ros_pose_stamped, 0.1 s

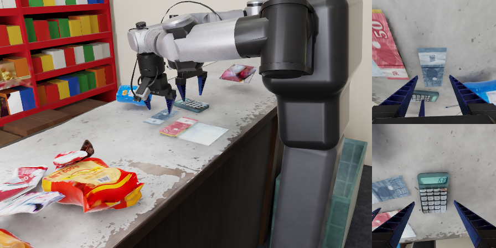R 458 -190 48, 0 0 -100, -15 -99 0, 103. L 496 -17 35, 2 -19 -98, 100 8 1, 84. Camera -203 936 470, 48 -79 -39, -85 -52 1
right_pose: {position: {x: 0.4576, y: -0.1900, z: 0.0481}, orientation: {x: 0.997, y: -0.075, z: -0.002, w: 0.000}}
right_gripper: {position: 0.1025}
left_pose: {position: {x: 0.4960, y: -0.0166, z: 0.0350}, orientation: {x: 0.677, y: 0.730, z: -0.062, w: 0.071}}
left_gripper: {position: 0.0841}

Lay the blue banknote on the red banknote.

right_pose: {position: {x: 0.4576, y: -0.1899, z: 0.0481}, orientation: {x: 0.997, y: -0.076, z: -0.002, w: 0.000}}
right_gripper: {position: 0.1034}
left_pose: {position: {x: 0.4954, y: -0.0167, z: 0.0296}, orientation: {x: 0.680, y: 0.727, z: -0.065, w: 0.070}}
left_gripper: {position: 0.0843}
